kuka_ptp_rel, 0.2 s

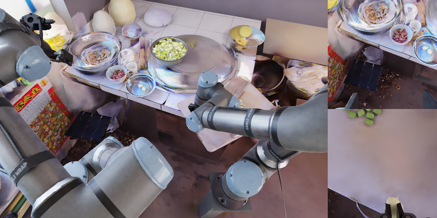R joints -52 -86 -140 -44 90 73, 355 -203 56, 0 0 -100, -58 -82 0, 11. L joints -44 -53 -110 -86 70 42, 372 376 435, 47 0 -88, 1 -100 0, 88. Camera -193 -28 940, 57 1 -82, 0 -100 -1

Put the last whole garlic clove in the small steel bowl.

R: PTP_REL {A1 -0.05, A2 -0.19, A3 0.06, A4 0.14, A5 0.00, A6 -0.05}
R: GRIP(0.0)
